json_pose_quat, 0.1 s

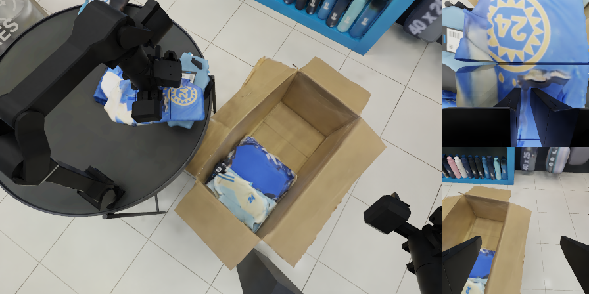R 347 -308 286, 76 0 -65, 2 -100 3, 86. L 293 290 195, 2 -8 -100, -81 -59 3, 7. Camera 147 0 753, 21 14 -97, 55 -84 0
{"right": {"position": [0.347, -0.308, 0.286], "rotation": [0.008, 0.909, 0.014, 0.417], "gripper": 0.086}, "left": {"position": [0.293, 0.290, 0.195], "rotation": [0.029, 0.892, -0.451, 0.029], "gripper": 0.007}}

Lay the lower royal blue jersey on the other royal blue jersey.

{"left": {"position": [0.293, 0.290, 0.194], "rotation": [0.029, 0.892, -0.450, 0.028], "gripper": 0.000}}
